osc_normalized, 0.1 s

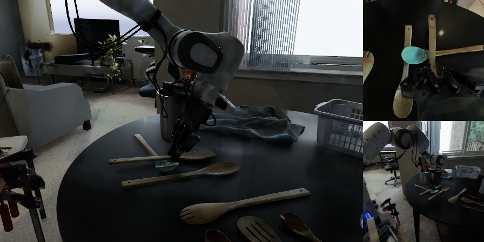R 587 -54 21, -48 -2 -88, -5 100 0, 24. Camera 417 -732 373, 26 90 -34, 96 -27 0

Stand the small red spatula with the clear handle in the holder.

[0.012, 0.017, 0.096, 0.015, -0.059, 0.024, 1.00]
